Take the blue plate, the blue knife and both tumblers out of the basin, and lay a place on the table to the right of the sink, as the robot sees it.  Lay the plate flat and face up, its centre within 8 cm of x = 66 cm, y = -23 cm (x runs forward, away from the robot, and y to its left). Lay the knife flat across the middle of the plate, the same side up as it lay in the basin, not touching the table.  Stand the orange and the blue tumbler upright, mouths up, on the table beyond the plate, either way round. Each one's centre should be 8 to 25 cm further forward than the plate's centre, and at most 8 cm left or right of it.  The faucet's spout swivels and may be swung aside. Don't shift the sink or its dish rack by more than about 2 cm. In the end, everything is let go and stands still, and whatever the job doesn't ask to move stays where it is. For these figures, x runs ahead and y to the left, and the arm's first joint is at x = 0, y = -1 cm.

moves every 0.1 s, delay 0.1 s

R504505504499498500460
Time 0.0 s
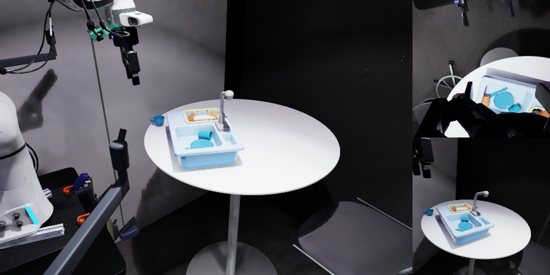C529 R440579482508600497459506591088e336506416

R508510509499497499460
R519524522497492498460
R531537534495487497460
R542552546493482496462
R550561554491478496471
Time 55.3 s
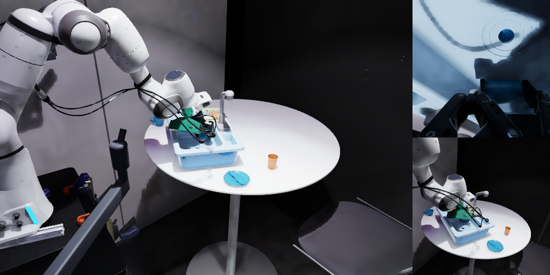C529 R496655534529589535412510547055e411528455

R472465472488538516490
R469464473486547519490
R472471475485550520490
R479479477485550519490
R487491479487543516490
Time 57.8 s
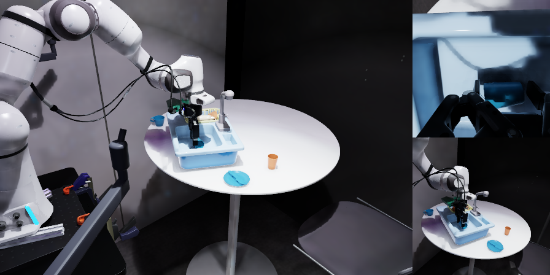C529 R486655522502599490482511598069e400528470

R497494499
R497490499
R497479500500500500500
R498470501500501500500
R499466499502506502500
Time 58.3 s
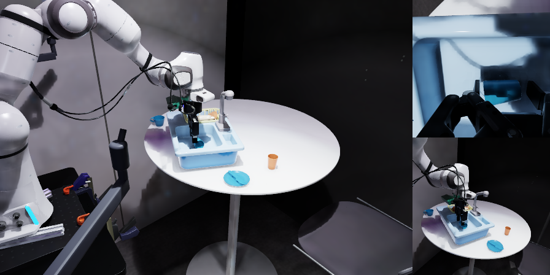C529 R485651522501599490482510598069e399527469

R500467498503511504500
R503472494507522507500
R506478492510531510500
R509486487514542515500
R512491483516550518500
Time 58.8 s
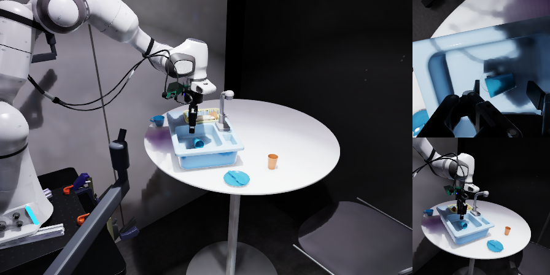C529 R484640521491600499504501600069e398523464

R513496482518556520500
R513499483519558521500
R510502485519558521500
R506506486518558522500
R503509490516552520500
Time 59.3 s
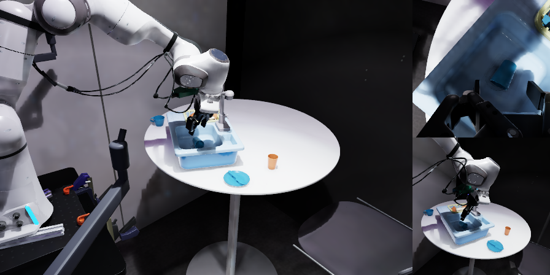C529 R489637515477590536569489572069e403522456

R502512493514547518500
R501516500510538514500
R499520504507530511500
R498522509503521507500
R498525512501514504500
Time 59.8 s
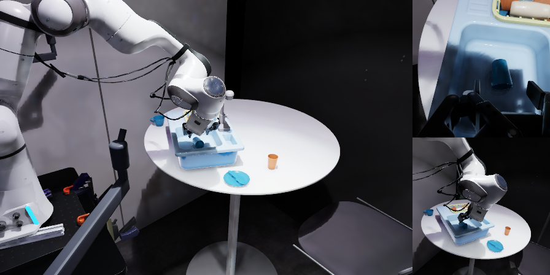C529 R489642514484577562596497528069e405521452

R501520508499509502500
R503516503498506501500
R506513498498505501500
R507510496498504501500
R506510496498504501500
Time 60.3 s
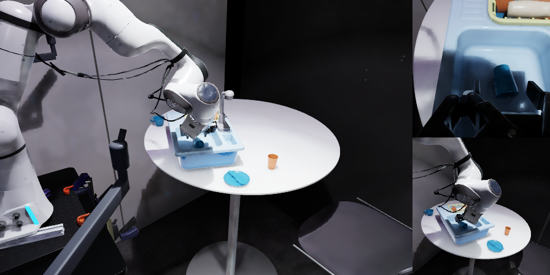C529 R488645518487576564598499522069e406522452

R506510496498504501500
R505509497498503500500
R504507498
R502504500
hold
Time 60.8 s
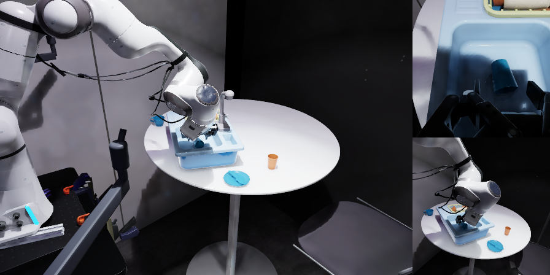C529 R489647517488577563598500518069e406523452

hold
R501498501
R501498500
R501498500
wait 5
R500502502500497501500
R500505504500494500500
R501511509500490501500
